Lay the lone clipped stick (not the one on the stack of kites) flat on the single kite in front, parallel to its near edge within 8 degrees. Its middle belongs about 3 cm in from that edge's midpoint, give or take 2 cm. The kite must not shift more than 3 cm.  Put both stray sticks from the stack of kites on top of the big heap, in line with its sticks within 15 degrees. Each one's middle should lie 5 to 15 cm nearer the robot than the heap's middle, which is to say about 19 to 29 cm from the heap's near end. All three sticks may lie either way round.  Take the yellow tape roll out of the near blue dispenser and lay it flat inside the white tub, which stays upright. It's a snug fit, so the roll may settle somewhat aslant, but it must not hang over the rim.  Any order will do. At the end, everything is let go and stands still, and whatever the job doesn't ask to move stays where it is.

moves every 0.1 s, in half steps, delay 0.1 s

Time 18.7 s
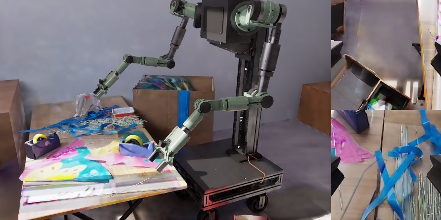C521 R381657731432568473460496591077e508612788 L484671530434569472462501592077e613613582 E500556

B520504505
B520504505
B520504505
B520504505
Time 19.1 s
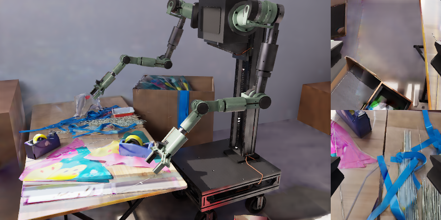C521 R377657727432568472459496591077e503612785 L481671526434569472461501592077e610613579 E500556

B520504505
B520504505
B520504505
B520504505
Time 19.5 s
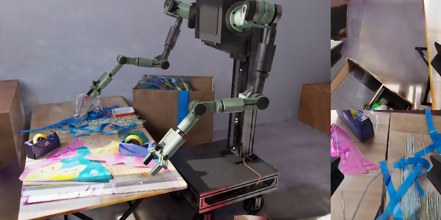C521 R372657722432568472458496591077e498612781 L478671522434569471460501592077e606613577 E500556

B520504504
B520503505
B520503505
B520503505
